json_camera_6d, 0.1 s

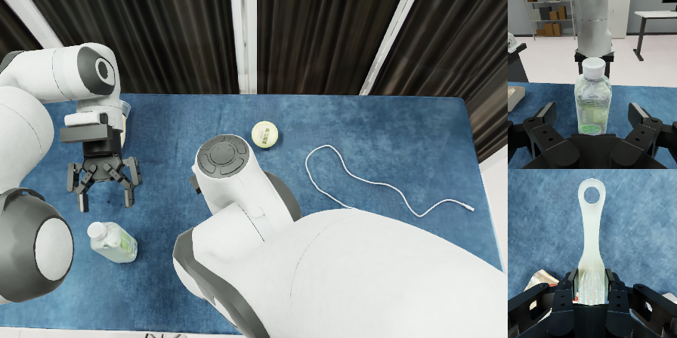R -30 114 777, 3 40 91, 82 -53 20, 30. L -303 79 765, 9 99 -6, -99 10 3, 85. Camera 843, -2 -39 -92
{"right": {"position": [-0.030, 0.114, 0.777], "rotation": [-0.565, -0.748, 0.349, 0.825, -0.527, 0.205], "gripper": 0.030}, "left": {"position": [-0.303, 0.079, 0.765], "rotation": [-0.034, -0.054, -0.998, -0.995, 0.096, 0.029], "gripper": 0.085}}

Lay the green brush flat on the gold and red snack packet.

{"right": {"position": [-0.023, 0.128, 0.769], "rotation": [-0.686, -0.662, 0.301, 0.727, -0.637, 0.256], "gripper": 0.000}, "left": {"position": [-0.303, 0.079, 0.765], "rotation": [-0.035, -0.054, -0.998, -0.995, 0.096, 0.029], "gripper": 0.085}}
